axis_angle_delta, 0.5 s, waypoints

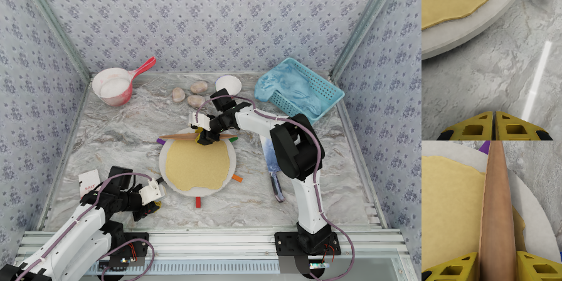R 377 51 52, 2 70 -71, 100 2 5, 27. L 128 185 17, 18 -57 -80, -93 -37 6, 0. Camera -113 -3 857, 50 0 -86, 0 -100 -1

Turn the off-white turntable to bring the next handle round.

right position: -1.3 -0.1 3.1; rotation: -0.36 0.81 0.47 0.9; gripper: 1.8
left position: 5.6 0.3 0.5; rotation: -0.27 -0.96 -0.06 3.9
